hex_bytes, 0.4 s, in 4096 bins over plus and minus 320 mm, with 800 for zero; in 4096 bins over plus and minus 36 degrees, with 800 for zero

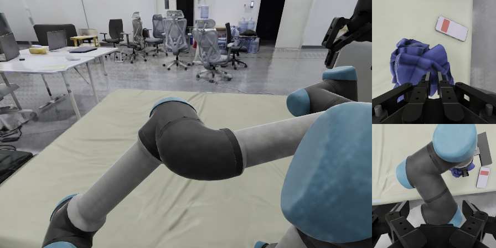R 379 109 433, 0 100 0, 97 0 -23, 85. L 525 420 466, 31 92 -23, -3 -23 -97, 10. Camera 692, 0 52 86, 100 0 0

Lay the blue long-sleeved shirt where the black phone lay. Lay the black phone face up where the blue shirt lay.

8008008008008008000027E07EC838800800800FFA
